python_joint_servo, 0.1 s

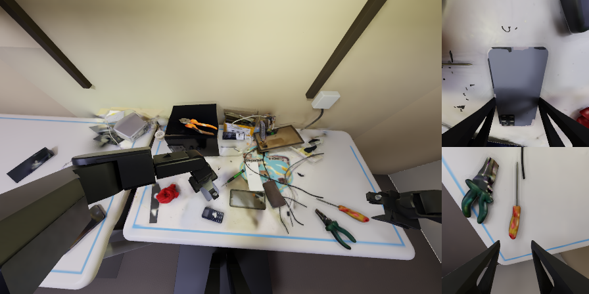R joints -35 86 95 -83 -23 29 8, 264 -560 114, 1 3 -100, 93 -37 0, 54. L joints 38 -23 -85 83 -12 -66 -34, 388 104 14, 1 2 -100, -59 80 1, 71. Torso joints 14. Base. Camera 216 27 662, 50 0 -87, 1 -100 1
right.servo_j([-0.618, 1.501, 1.661, -1.455, -0.409, 0.505, 0.133])
right.gripper.move(0.054)
left.servo_j([0.657, -0.407, -1.488, 1.455, -0.214, -1.160, -0.593])
left.gripper.move(0.071)
torso.move(0.014)
base.move(0.000, 0.000, 0.000)

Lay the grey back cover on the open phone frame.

left.servo_j([0.646, -0.408, -1.409, 1.502, -0.058, -1.213, -0.762])
left.gripper.move(0.064)
